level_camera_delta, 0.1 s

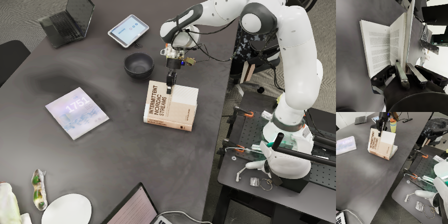R 9 1025 977, -16 75 -64, -17 -66 -73, 19. Camera 1166, 0 77 64, 100 0 0

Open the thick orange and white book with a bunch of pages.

R500500500500500500487
